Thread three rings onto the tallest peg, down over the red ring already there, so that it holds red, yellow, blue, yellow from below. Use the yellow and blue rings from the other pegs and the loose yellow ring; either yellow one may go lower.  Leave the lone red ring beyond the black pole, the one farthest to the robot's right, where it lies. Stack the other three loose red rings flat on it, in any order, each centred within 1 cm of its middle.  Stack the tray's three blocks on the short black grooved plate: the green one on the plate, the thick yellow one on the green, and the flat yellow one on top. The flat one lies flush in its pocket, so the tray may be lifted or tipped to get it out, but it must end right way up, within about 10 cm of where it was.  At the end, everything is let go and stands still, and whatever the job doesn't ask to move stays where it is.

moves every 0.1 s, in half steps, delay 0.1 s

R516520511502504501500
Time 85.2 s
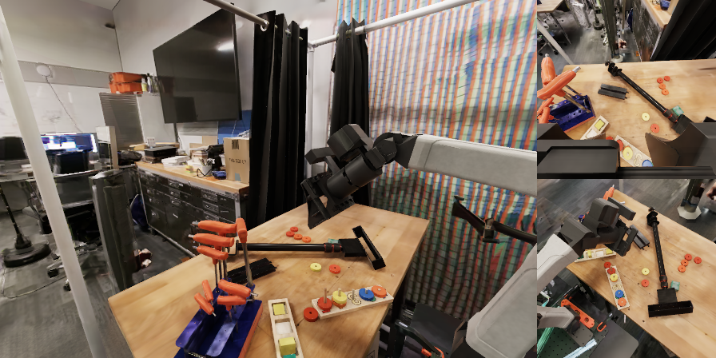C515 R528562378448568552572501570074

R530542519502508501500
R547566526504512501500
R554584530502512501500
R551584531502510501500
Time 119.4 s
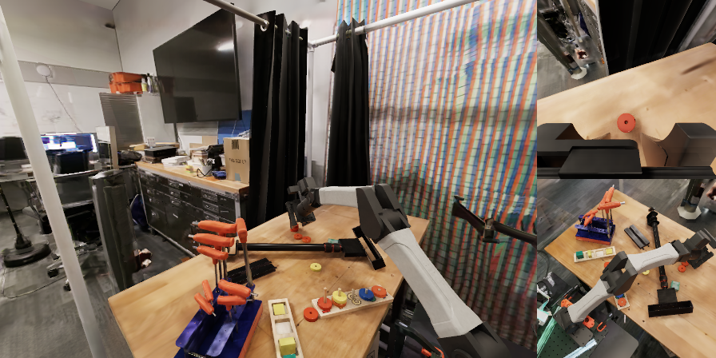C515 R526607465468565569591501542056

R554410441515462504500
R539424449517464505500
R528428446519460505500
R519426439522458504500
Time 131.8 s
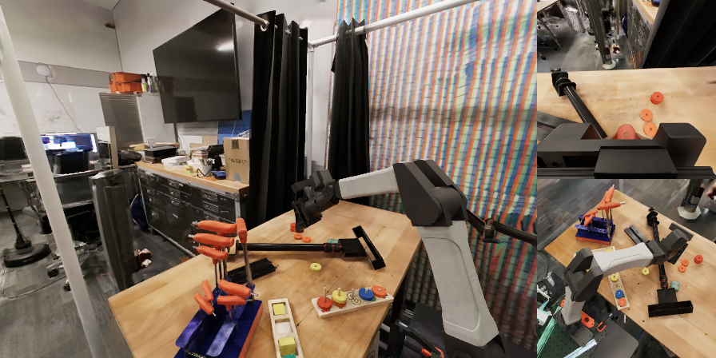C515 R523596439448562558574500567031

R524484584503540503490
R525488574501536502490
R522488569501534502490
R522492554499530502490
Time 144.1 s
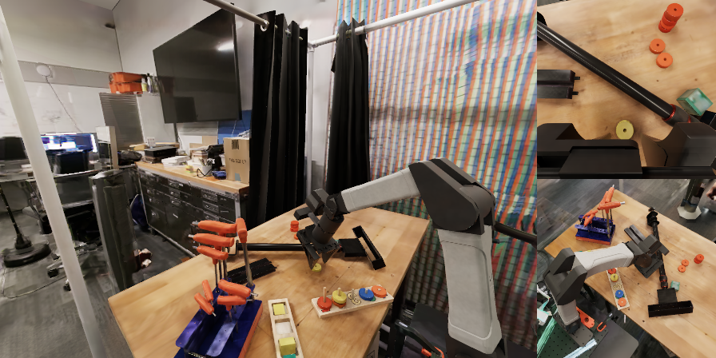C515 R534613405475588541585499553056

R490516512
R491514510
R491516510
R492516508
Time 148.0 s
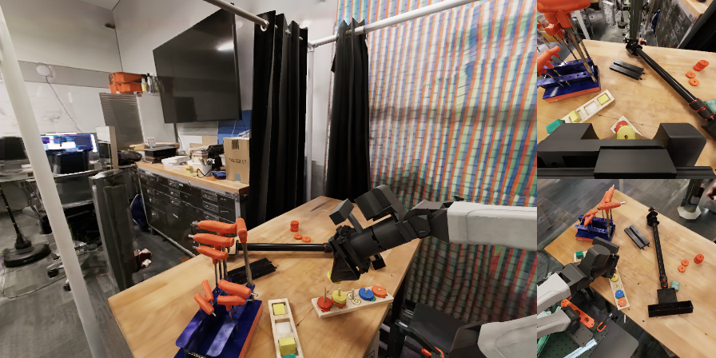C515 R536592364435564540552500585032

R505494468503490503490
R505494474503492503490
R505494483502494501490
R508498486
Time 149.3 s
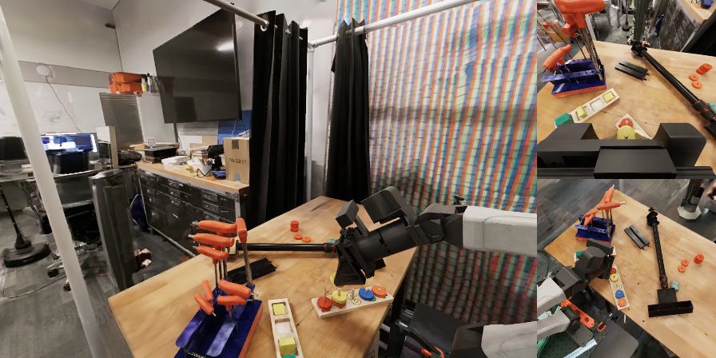C515 R537592360432563538549499587032

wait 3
R494508507
R488516511
R484518514
R478514519
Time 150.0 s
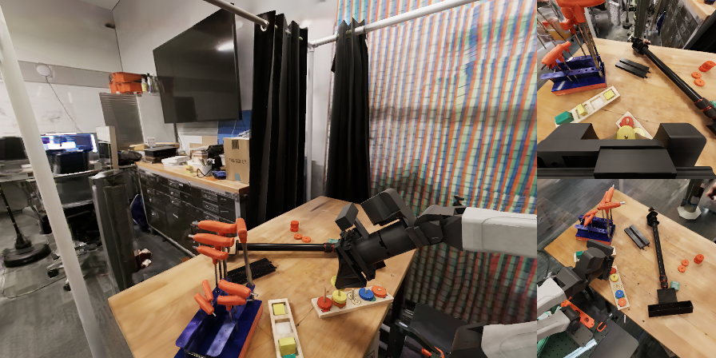C515 R538595360433565536548500588032

R475506524505502505490
R475500528508502508490
R475500528508502508490
R476502526508504508490
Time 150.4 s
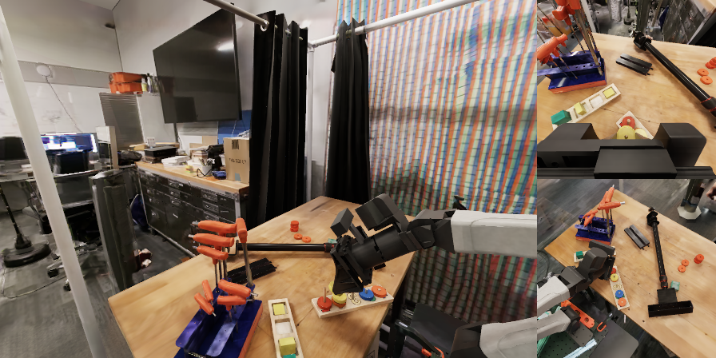C515 R536597360433566535547501588032

R476498524507504506490
R479494523507504506490
R483490522507504506490
R487488523509506507490
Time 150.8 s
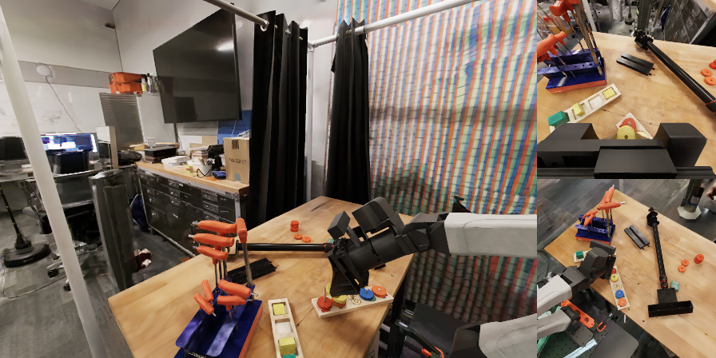C515 R535599361433566535546501589032

R487488523507506506490
R488488521507506506490
R491490518505504505490
R494492513503504505490
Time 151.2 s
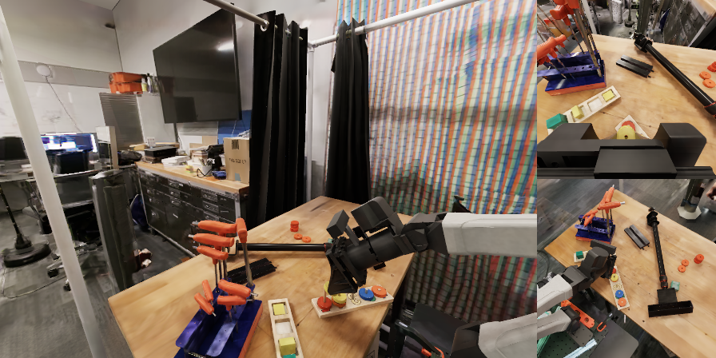C515 R533598362432564536546500589032

R497494510
R498498506
hold
hold
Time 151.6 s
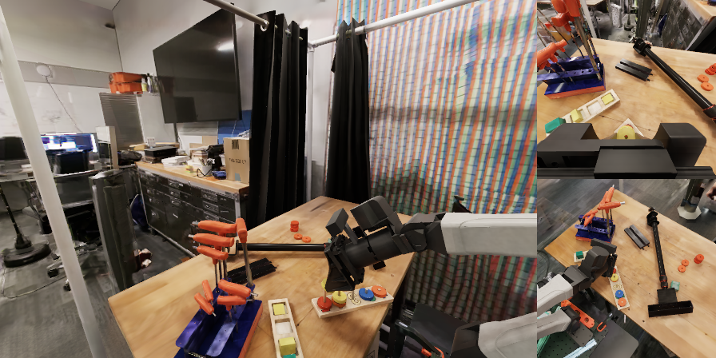C515 R532597363431562537547500588032

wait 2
R501502502503498497490
R499504504505494495490
R498508506504494495490
R496508507503496497490
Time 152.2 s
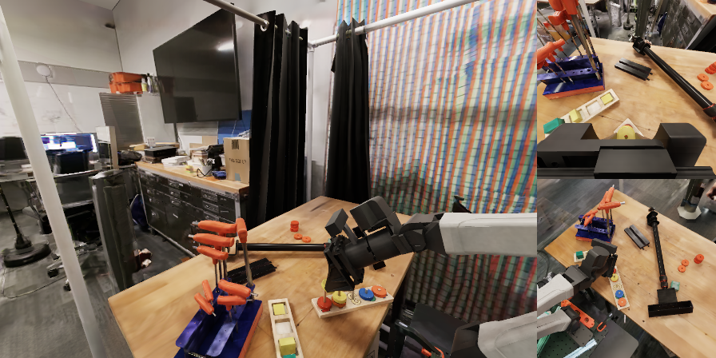C515 R533598363432564537547500588032

R494506507502498499490
R492504508502498501490
R492506506500498500490
R495508505
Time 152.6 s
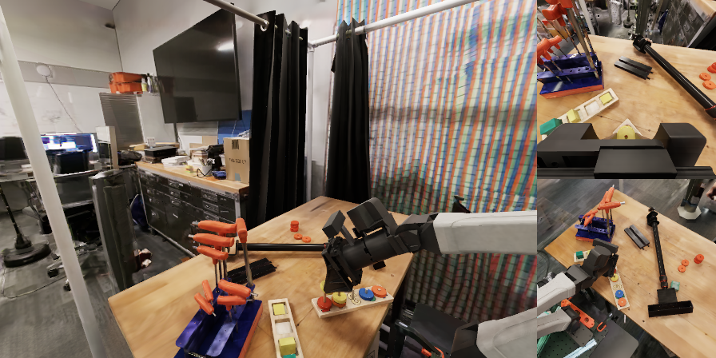C515 R532600364432564536547500588032

R495504503
R498504499
hold
hold
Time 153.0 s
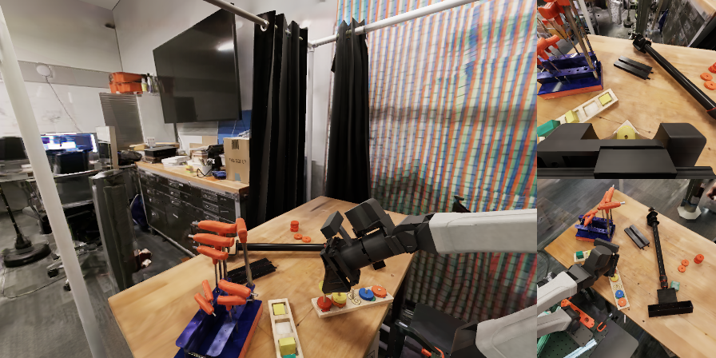C515 R531600365432564536547500588032

hold
R499502498497500495508
R499502498496500493500
R499500498494500490500
R501498498494502486508
R502500494492502483500
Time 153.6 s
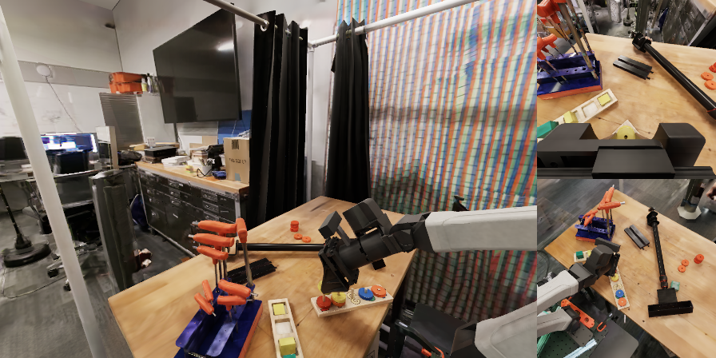C515 R530601366434566536548500588033

R505500491490502483500
R507500491490502483500
R507500490488502482500
R507502490487502480500
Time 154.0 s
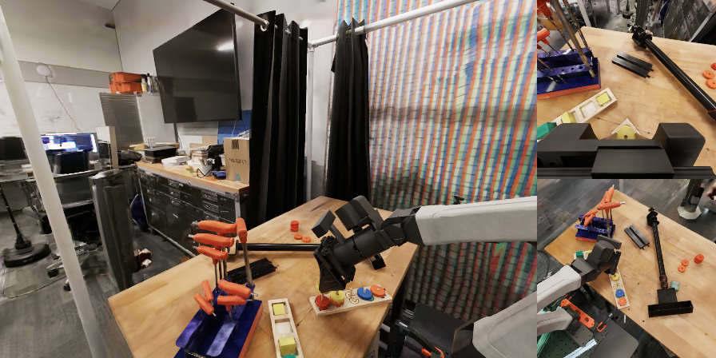C515 R530601366438571534548499588033

R508504488486502477500
R510504488486502475500
R510504486484502475500
R512510487486502477500
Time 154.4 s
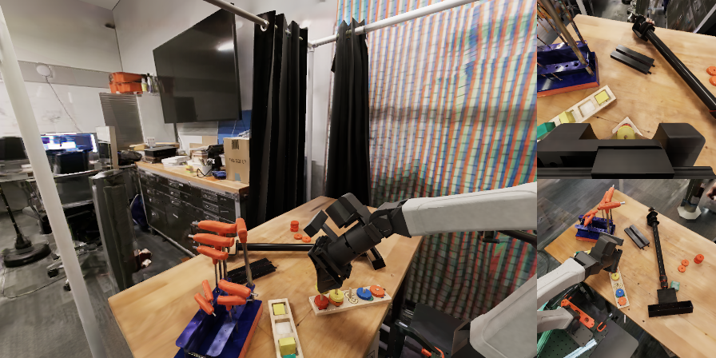C515 R529602366445578531548499588033

R512516487487500480500
R512520487490500485500
R512520487491500487500
R510516488493500490500
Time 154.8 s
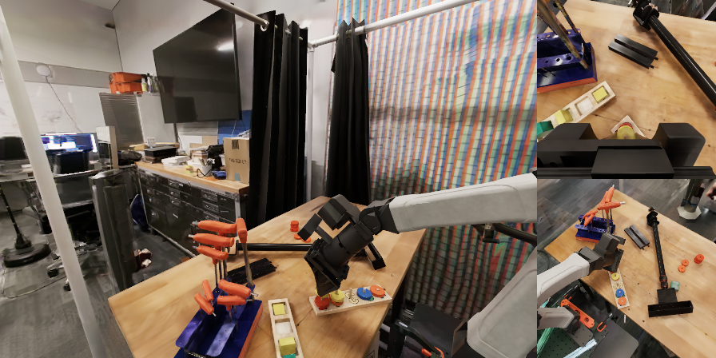C515 R529604366449582528548499588033

R508512488494500490500
R508516488494500490500
R508518488494500490500
R510520488494500490500
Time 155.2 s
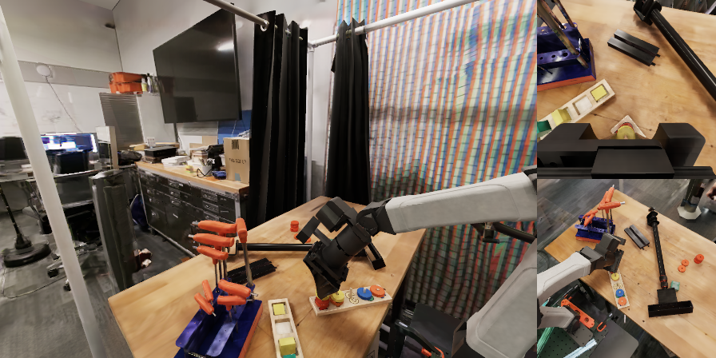C515 R529606366451583527548499588033

R509516490494500492500
R507512490496500493500
R507510490495500495500
R507508490497500495500
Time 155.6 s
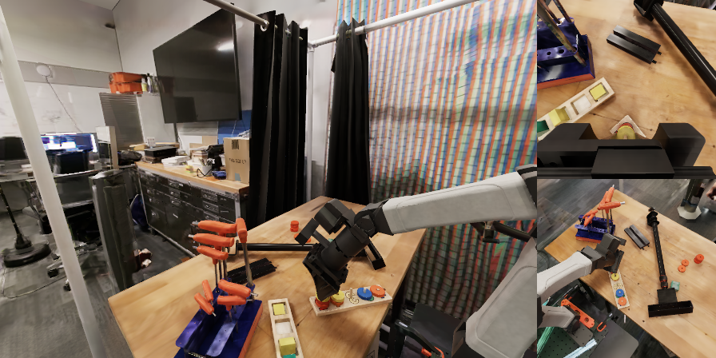C515 R529607366453584527548499588033

R507508490497500495500
R507508490497500495500
R507508490497500495500
R507508490495500495500
R507506491
R507506491
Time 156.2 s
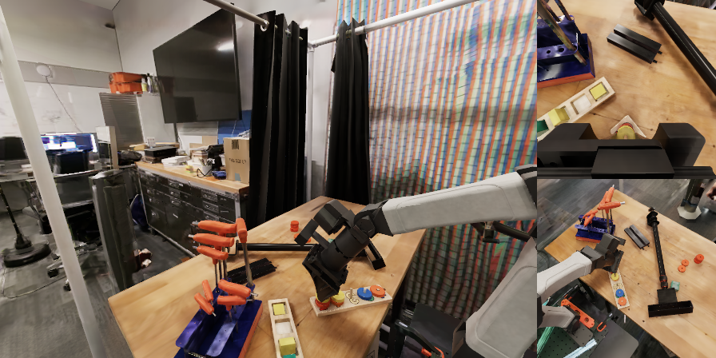C515 R529608366453584527548499588033

R506504493
R505502495
R503500497
hold
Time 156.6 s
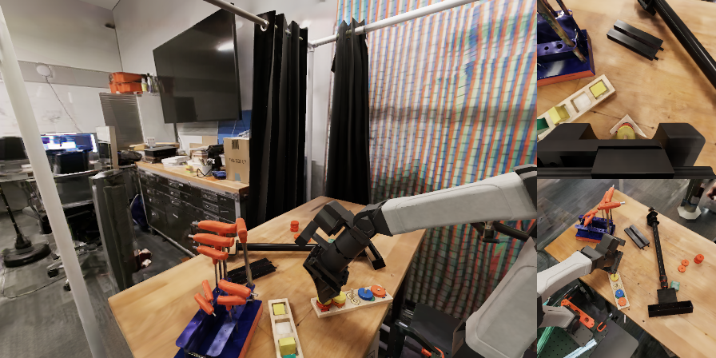C515 R530608365455585525548499588033

hold
hold
R497498503
R497498503
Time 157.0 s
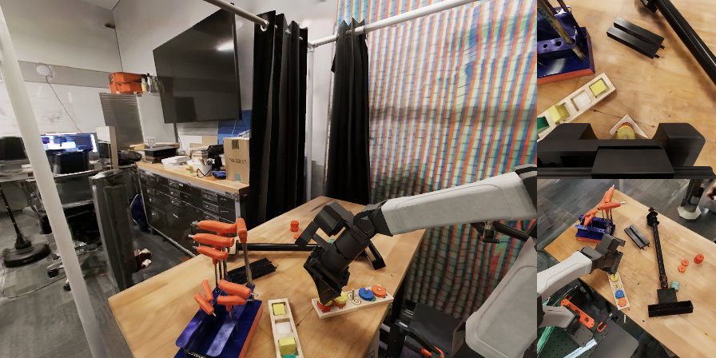C515 R531609365455586525548500588033

R497496503
R497496503
R497496503
R497496503501500502520
R497496503501500502520
R497494503501500502511
R497494503
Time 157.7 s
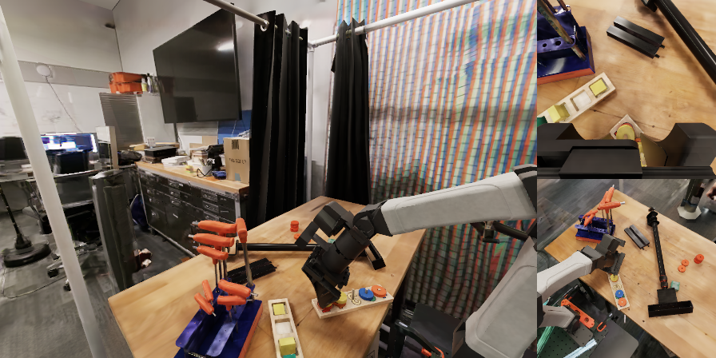C515 R531609365455586525548500588053

R499474502
R500454500500500500500
R502428499
R502412499
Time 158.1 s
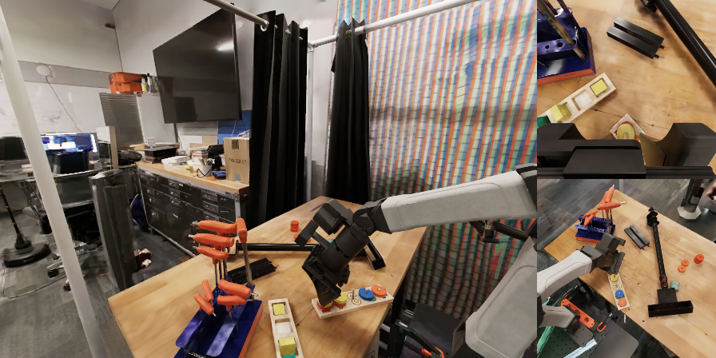C515 R530604365456586525548500588053

R537434494500496500500
R573460485499490498500
R572482481497490495500
R577492486497482495500
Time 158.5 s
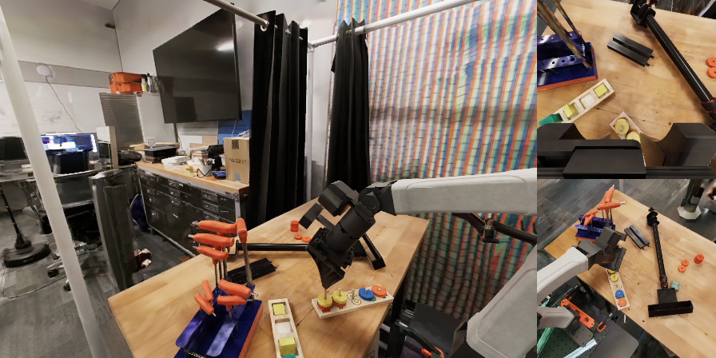C515 R536595367455585527549498587053

R577504491495474495500
R590506497495470495500
R591506501497468495500
R578508495497464497500
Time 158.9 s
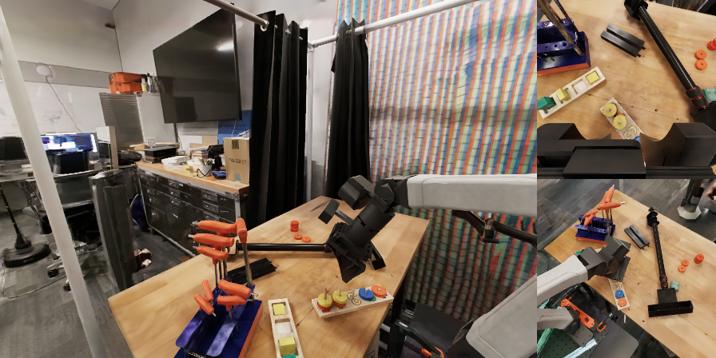C515 R547594369456587524545498589053

R562508493498464499500
R542504491498468501500
R529506492499470502500
R523506492499474502500
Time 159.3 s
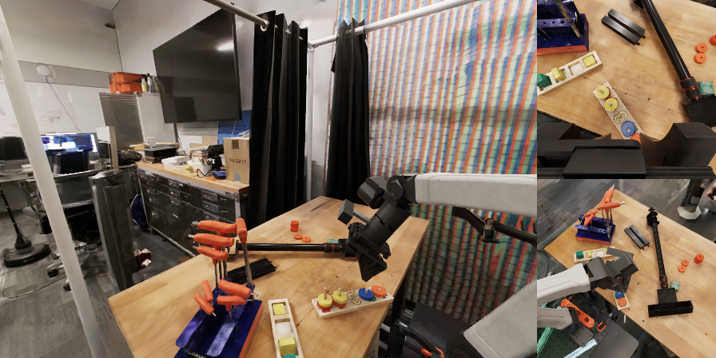C515 R559595371455588518535498594053

R520508495499478502500
R518510497498482501500
R513510497497484503500
R509508496497486503500
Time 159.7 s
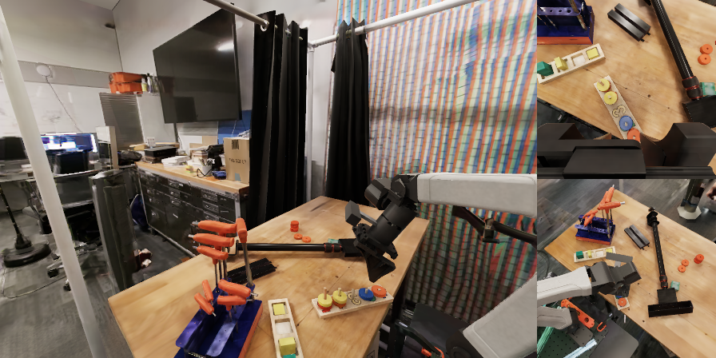C515 R563596371455588515529499596053

R509506496499488504500
R508508494499488504500
R510510494499488502500
R506510493499490502500
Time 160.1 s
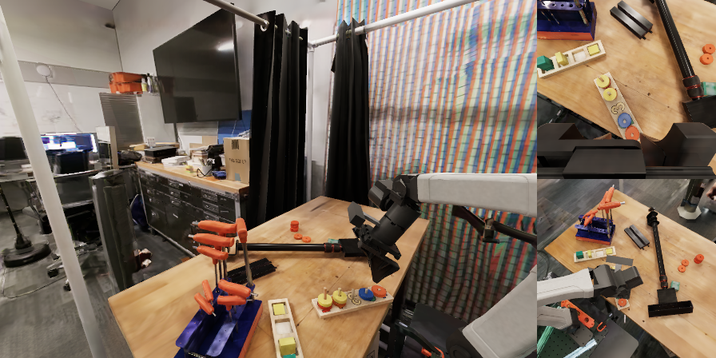C515 R564597372454588514526498596053

R502510492497492503500
R501510490495494503500
R499510489495494503500
R499510489495494503500
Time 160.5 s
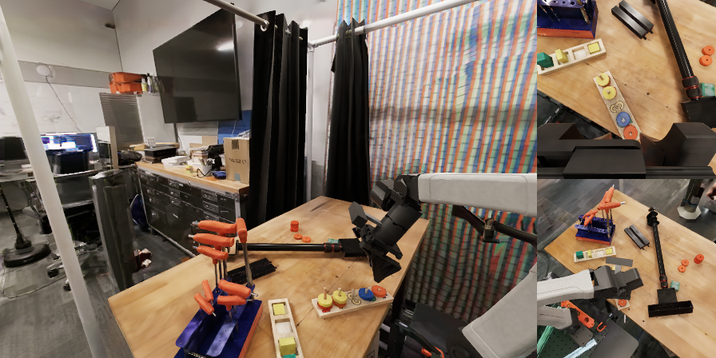C515 R565597372454588514524497597053

R499508489495496503500
R498508491
R500508492
R500506494
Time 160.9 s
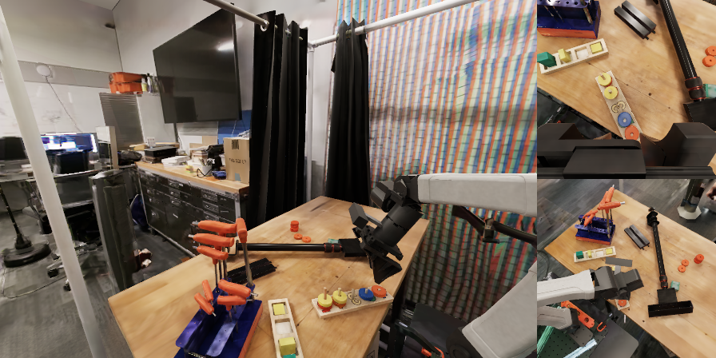C515 R565598371453587512523499597053

hold
hold
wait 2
R493518502
R486536504
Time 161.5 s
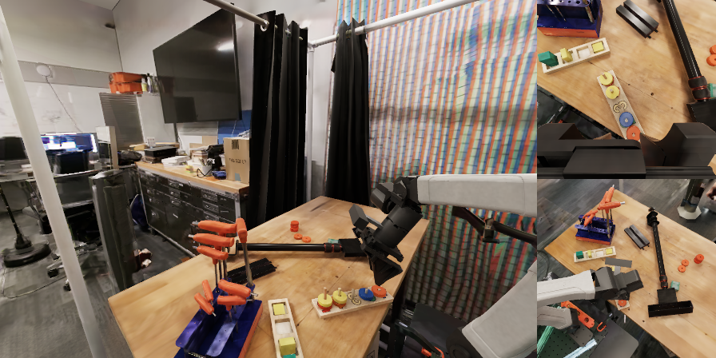C515 R565599370453588510522501597053

R485532508
R481530522508500500500
R479524531514502502500
R479524531514502502500
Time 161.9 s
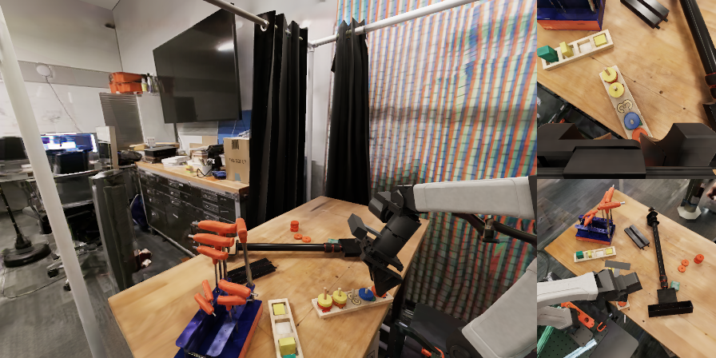C515 R564605368453588506521504598053

R481522530512504501500
R482516532512504501500
R485514531512504501500
R487512530512504501500
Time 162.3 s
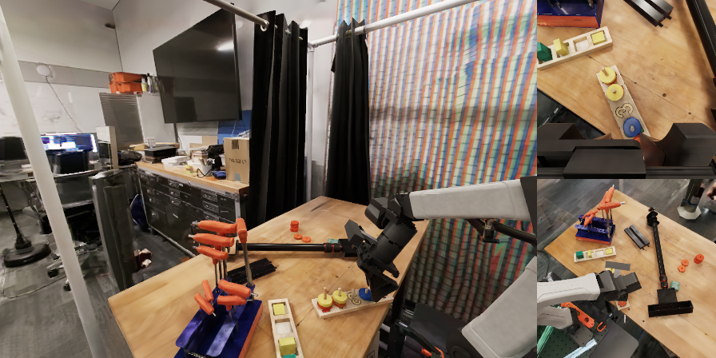C515 R563609368453588507521504598053

R488512528510504501500
R487512525510504501500
R487512525511504499500
R490508522511504499500
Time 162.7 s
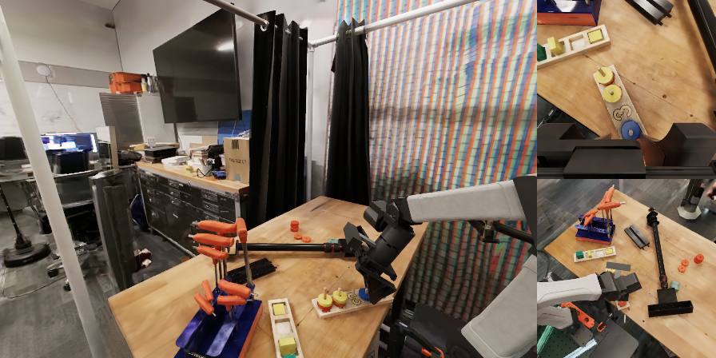C515 R562611369452588508521503598053

R492504523509504498500
R496500522509504498500
R496500522509504498500
R496498522509504498500
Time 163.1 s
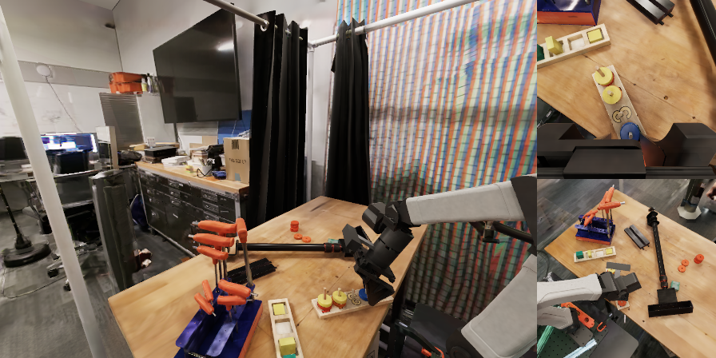C515 R561612369452588508521503598053

R496498522509504498500
R496498520507504498500
R498498514505502497500
R500498508
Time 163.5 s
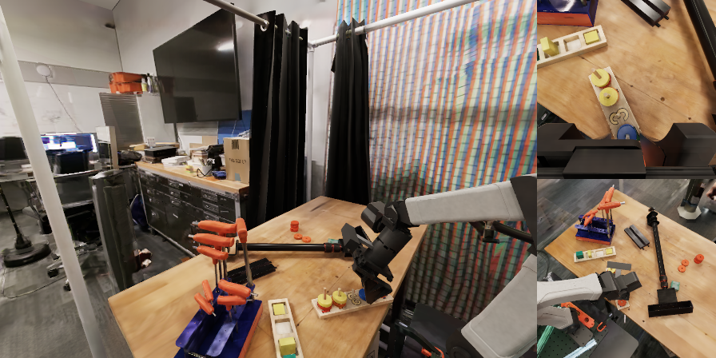C515 R561612371453587510522500598053

R500498506
R501496504
hold
hold
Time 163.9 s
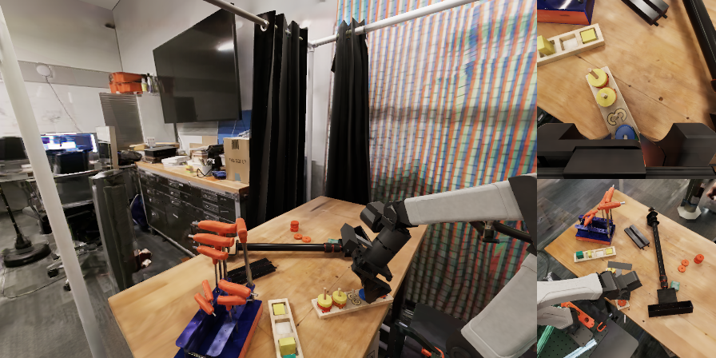C515 R561612372453588511522499598053

R499496502
R499496502
R499496502
R499496502
R499496502
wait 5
R499500498499500502469
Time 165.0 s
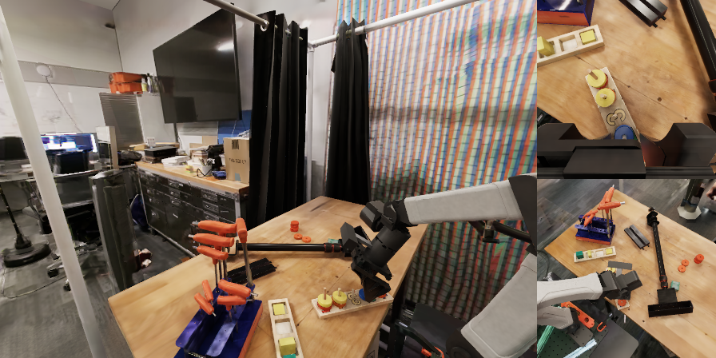C515 R561612372453588512522499598053

R499500496499500502469
R499500498499500502483
R499500498499500502492
R499500496499500502492
